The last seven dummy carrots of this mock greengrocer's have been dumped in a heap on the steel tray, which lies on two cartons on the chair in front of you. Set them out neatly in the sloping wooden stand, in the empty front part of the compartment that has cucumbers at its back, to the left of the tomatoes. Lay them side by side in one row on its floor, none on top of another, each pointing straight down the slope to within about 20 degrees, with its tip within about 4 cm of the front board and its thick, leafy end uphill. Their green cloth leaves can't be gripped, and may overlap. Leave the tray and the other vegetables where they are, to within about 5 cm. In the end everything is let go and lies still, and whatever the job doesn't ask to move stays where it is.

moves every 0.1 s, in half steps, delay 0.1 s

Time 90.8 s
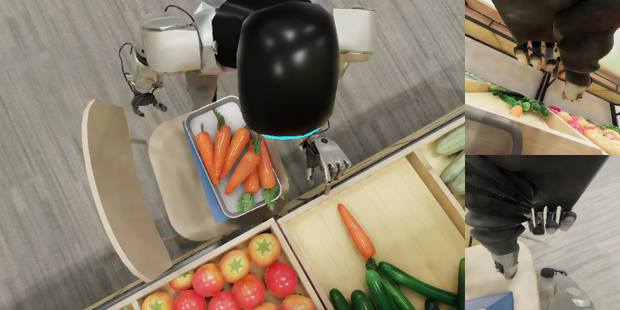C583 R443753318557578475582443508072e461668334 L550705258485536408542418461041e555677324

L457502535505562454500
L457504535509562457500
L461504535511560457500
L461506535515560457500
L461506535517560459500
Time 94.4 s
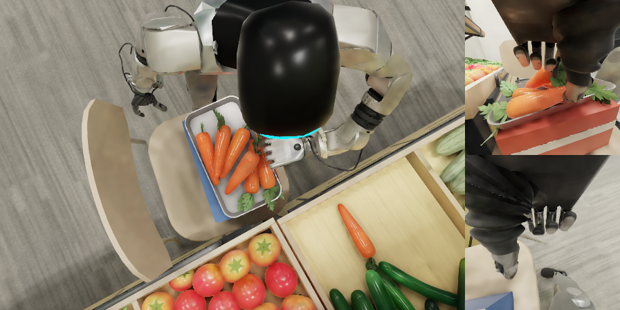C583 R443753318557578475582443508072e461668334 L523723282466594502408468479044e577667308

L498520504e493502483
L498522504e491502481
L496518504
L496520506
L494520504
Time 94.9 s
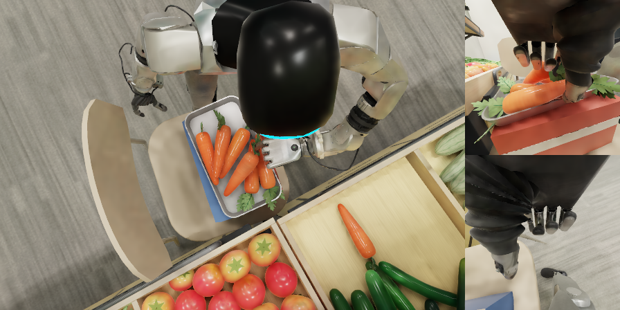C583 R443753318557578475582443508072e461668334 L522726282466594501408467479044e575668306

L496518504
L500516504
L500514504
L498510504500504498464
L500508504500504498464
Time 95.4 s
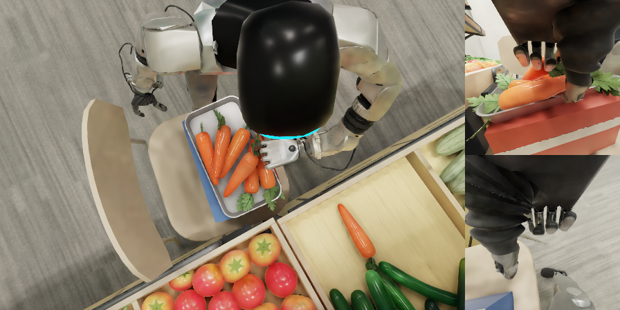C583 R443753318557578475582443508072e461668334 L521729282465594501408467478037e573670305

L502506504500504498482
L502506504498504498494
L500504504498504498494
L500504504498504498494e503496490
L500504504500504498504e503496490
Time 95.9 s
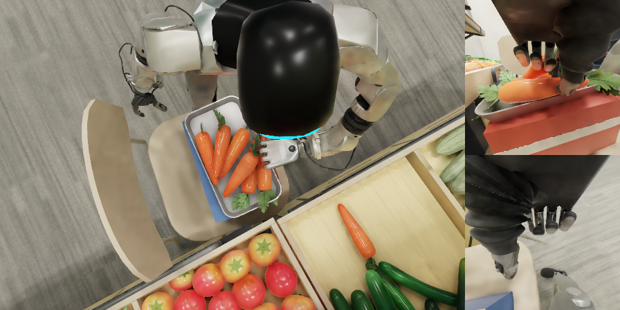C583 R443753318557578475582443508072e461668334 L521729282466594501408467479020e573670305

L500502504
L502502504
hold
hold
L506492502
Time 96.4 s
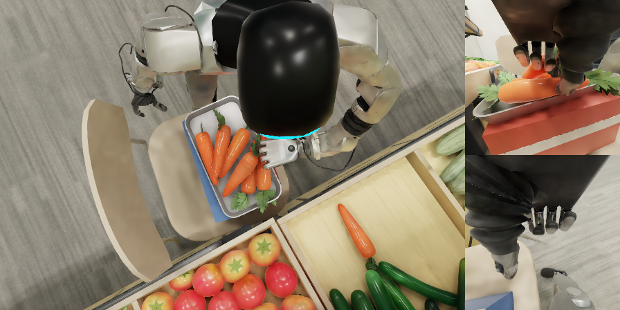C583 R443753318557578475582443508072e461668334 L521730282466594501408467480020e573669304

L508482501
L510474501
L508470497
L500476494
L493482491
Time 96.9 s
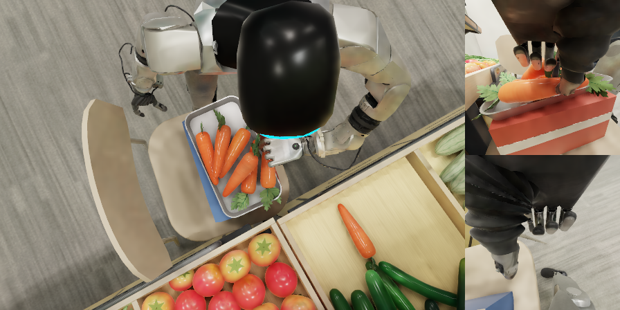C583 R443753318557578475582443508072e461668334 L524727283468595503407469480020e576667305

L492490493
L494492494
L496494494
L494494494
L496494494
L496494494
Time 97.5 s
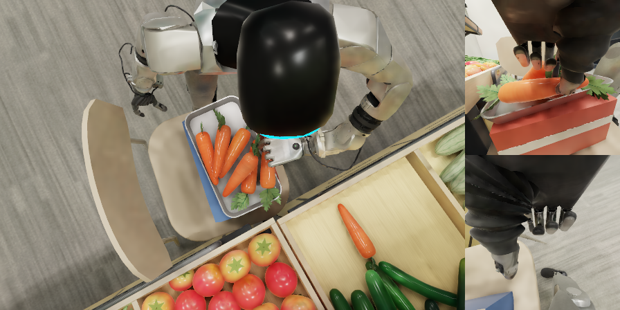C583 R443753318557578475582443508072e461668334 L523726283467594503407468480020e577667305

L496496496
hold
hold
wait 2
L506484506
L509468513
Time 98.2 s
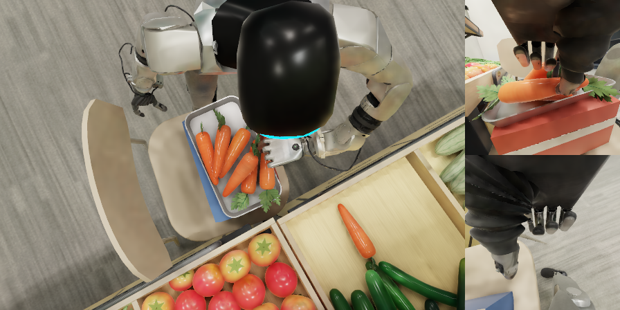C583 R443753318557578475582443508072e461668334 L523725282466594502408467480020e578666305

L522444496496494494500
L528430476495488490500
L540426447489480481500
L543428431486474477500
L548436417484468473500
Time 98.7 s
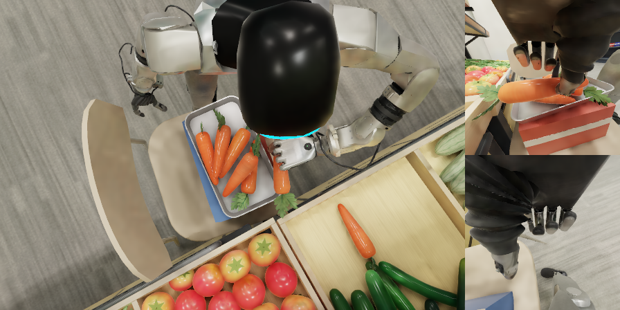C583 R443753318557578475582443508072e461668334 L530713278476597496407476474019e586657308

L553444412482466471500
L555454408482464471500
L559460406482464469500
L561468400480464468500
L564476398480464466500
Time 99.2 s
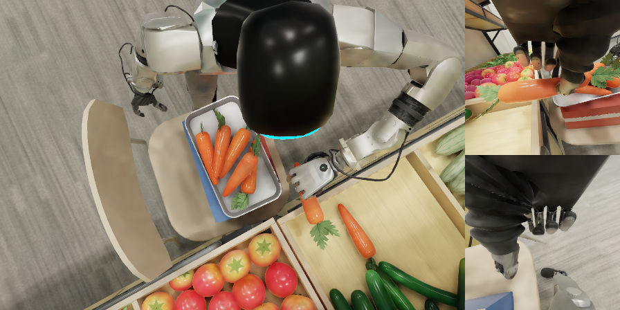C583 R443753318557578475582443508072e461668334 L541704259501598481412492454019e590650306

L568494397482464467500
L572506395482464467500
L571540403486474471500
L570568415492480477500
L556586446497490484500
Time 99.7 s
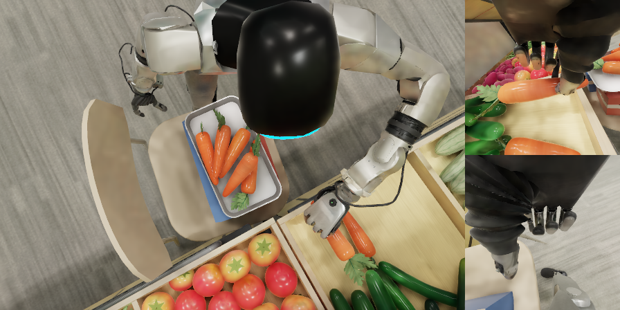C583 R443753318557578475582443508072e461668334 L552705238524593472423501436019e586654300

L542586475499494488500
L531570490499498490500
L525554488499498492500
L523536486497498492500
L519526489498498494500
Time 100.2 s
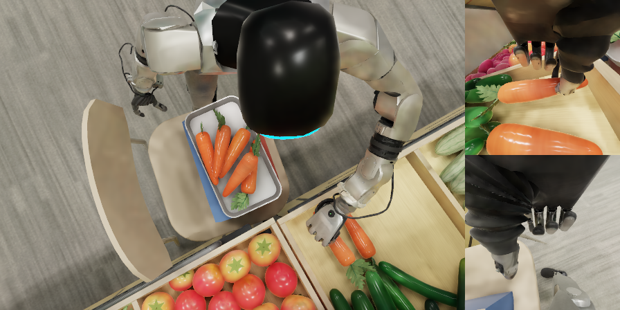C583 R443753318557578475582443508072e461668334 L556721233528592473425503434019e578661294

L517512493498500494500
L515504493
L513498493
L511498493
L506496494
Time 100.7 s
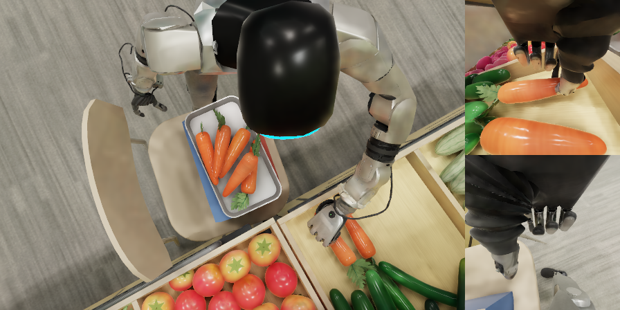C583 R443753318557578475582443508072e461668334 L558724233529592473425504433019e576662293

L508496495
L506496494
L504496496
L504498496
hold
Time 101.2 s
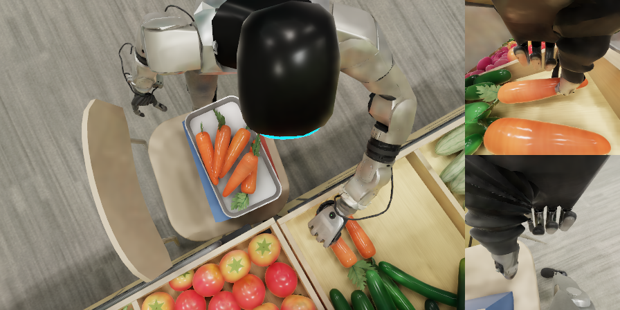C583 R443753318557578475582443508072e461668334 L558723232530591473425505434019e576662292

hold
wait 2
L504506504502502502500
L508512507506504502500
L511514511506504502500
L513514515506504500500
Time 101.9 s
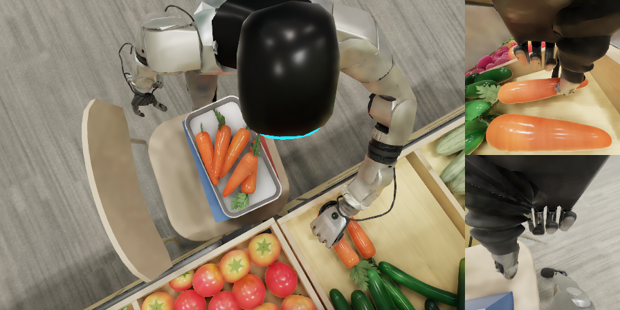C583 R443753318557578475582443508072e461668334 L560724232530592473425505434019e576661292

L509510513
L509512509
L508516507504502500500
L506518506
L504516504
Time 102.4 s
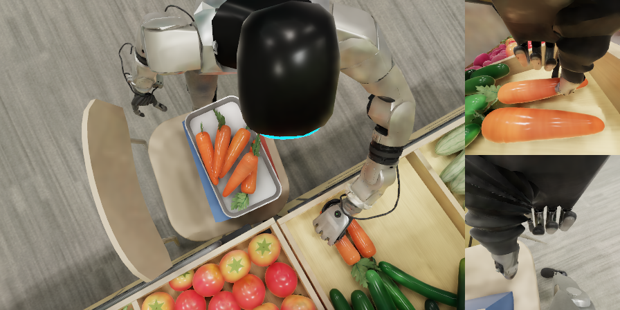C583 R443753318557578475582443508072e461668334 L561726233529592475424506435019e575662291

L502512504
L502508504
L500504504
L500504504
L500504504
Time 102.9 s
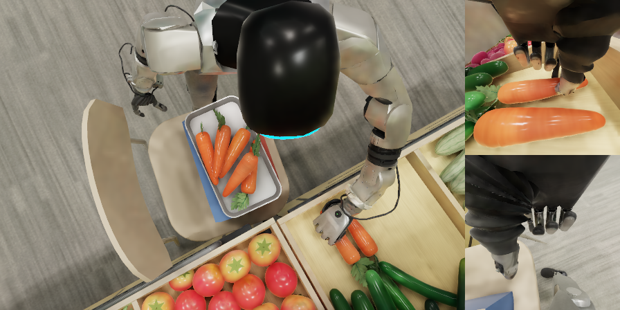C583 R443753318557578475582443508072e461668334 L562727233529593475424506435019e574662290

L500504504
hold
hold
hold
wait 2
L496500500502500500514
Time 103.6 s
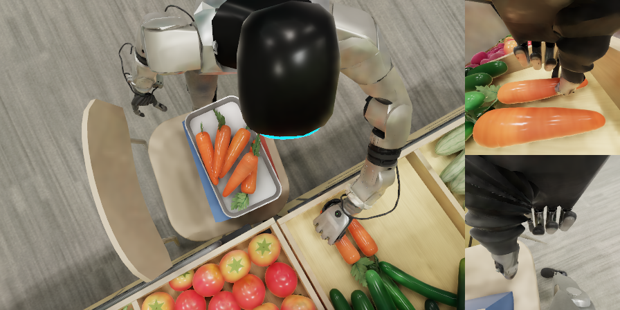C583 R443753318557578475582443508072e461668334 L562727234529592475424506436019e574662290

L494500498500500500510
L494502498500500500516
L494502498500500500513
L496492498500500500508
L500480494
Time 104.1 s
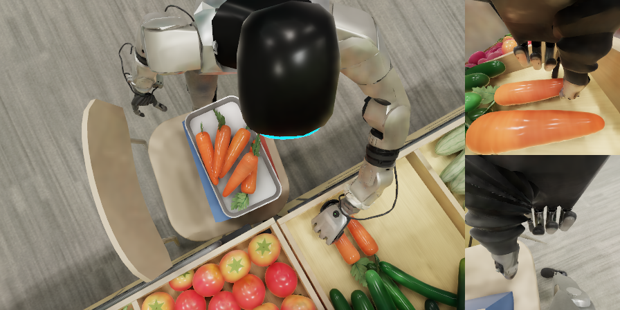C583 R443753318557578475582443508072e461668334 L561728234529593476424507436034e574662290

L498456494
L494438494
L471432506502514504500
L445436518506528506500
L425444535510542505500
